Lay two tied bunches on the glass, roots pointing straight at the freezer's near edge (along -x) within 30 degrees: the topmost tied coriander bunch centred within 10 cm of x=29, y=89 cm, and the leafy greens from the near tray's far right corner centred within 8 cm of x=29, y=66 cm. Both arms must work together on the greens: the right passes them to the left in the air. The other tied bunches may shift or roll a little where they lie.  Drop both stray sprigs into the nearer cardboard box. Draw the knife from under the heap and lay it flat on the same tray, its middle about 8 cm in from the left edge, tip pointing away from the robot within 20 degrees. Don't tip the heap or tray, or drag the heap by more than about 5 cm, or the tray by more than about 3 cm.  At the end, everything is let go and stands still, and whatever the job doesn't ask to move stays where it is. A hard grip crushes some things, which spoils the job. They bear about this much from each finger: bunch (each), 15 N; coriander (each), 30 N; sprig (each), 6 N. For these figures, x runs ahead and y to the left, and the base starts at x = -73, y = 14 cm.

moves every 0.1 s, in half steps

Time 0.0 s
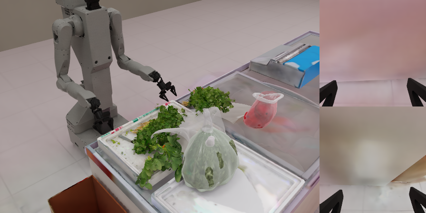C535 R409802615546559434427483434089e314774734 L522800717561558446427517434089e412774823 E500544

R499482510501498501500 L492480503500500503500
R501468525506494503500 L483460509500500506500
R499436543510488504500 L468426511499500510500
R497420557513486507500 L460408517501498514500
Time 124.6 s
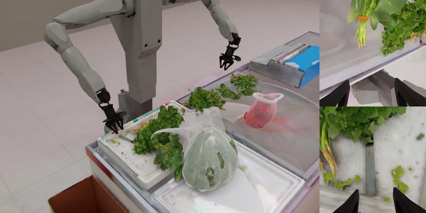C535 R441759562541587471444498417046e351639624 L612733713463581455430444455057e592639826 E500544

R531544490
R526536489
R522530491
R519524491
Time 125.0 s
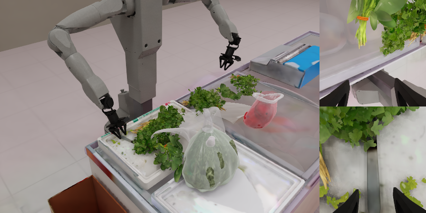C535 R444766561541587471444499417046e355646623 L612733713463581455430444455057e592639826 E500544

R515512495500500497460
R513504501500500497460
R508498500501500499468
R507496498501500499483
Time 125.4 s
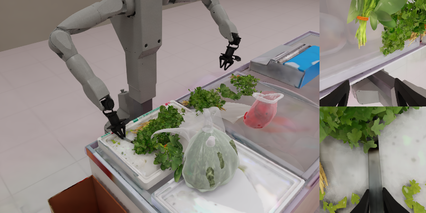C535 R445768560541587472444499417018e357648623 L612733713463581455430444455057e592639826 E500544

R507496498499500499483
R507496498499500499483
R506488500504500504490
R504478498507500510490
R497468500510500515490
R492466506512500519490
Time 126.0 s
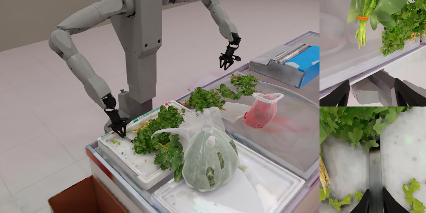C535 R445765561534591477444499417018e357646622 L612733713463581455430444455057e592639826 E500544

R478466515512500517490
R465468520510500515490
R454474523506500511490
R451480523505502510490
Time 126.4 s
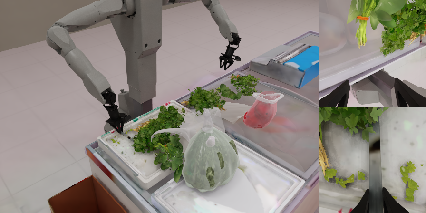C535 R440760565526595483445500417018e354641623 L612733713464581455430444455057e592639826 E500544

R454486526503502506490
R452488529
R449492532
R447492530
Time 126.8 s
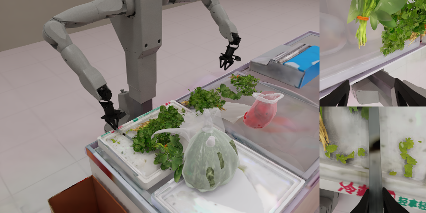C535 R432758571524596484444500417018e350635625 L612733713463581455430444455057e592639826 E500544

R467492515
R474492514
R475492515
R477492519
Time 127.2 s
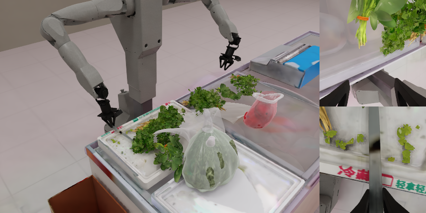C535 R427757574524596484445500417018e347631626 L612733713463581455430444455057e592639826 E500544

R475494515
R481494509
R485494508
R485496510
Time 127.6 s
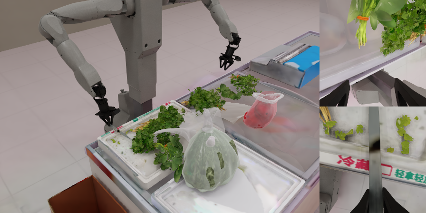C535 R424756575524596484444500417018e346628627 L612733713463581455430444455057e592639826 E500544

R482496511
R482496511
R488494508
R492496506
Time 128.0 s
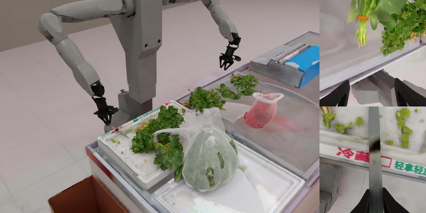C535 R422755577524596484444499417018e345626628 L612733713463581455430444455057e592639826 E500544

R496498504
R497500503
hold
hold
hold
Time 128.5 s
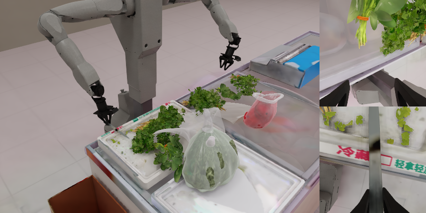C535 R421755577524596484444500417018e345625628 L612733713463581455430444455057e592639826 E500544

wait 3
R507478504499496499490
R514460505499494499490
R526428510499488499490
R533408512497484497490
